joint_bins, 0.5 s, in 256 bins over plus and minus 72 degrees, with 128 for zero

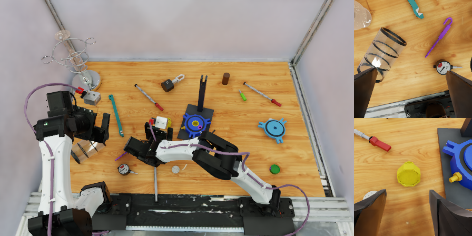R joints 70 135 93 -21 76 63, 310 92 50, 94 -24 -24, -24 -97 0, 60. L joints 14 57 62 -63 16 25, 218 325 205, 55 -15 -82, -26 -97 1, 93. Camera -163 7 962, 50 3 -86, 2 -100 -2

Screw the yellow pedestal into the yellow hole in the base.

125 128 122 156 125 108 166 128 128 128 128 128 128 255
